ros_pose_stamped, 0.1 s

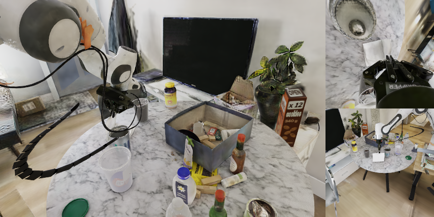R 595 317 137, -19 35 -92, -39 83 40, 9. Camera 154 -421 604, 65 59 -49, 64 -77 -8
pose: {position: {x: 0.5949, y: 0.3168, z: 0.1371}, orientation: {x: 0.218, y: -0.954, z: -0.197, w: 0.055}}
gripper: {position: 0.0087}

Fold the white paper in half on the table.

pose: {position: {x: 0.6165, y: 0.2865, z: 0.1160}, orientation: {x: 0.225, y: -0.939, z: -0.252, w: 0.063}}
gripper: {position: 0.0002}
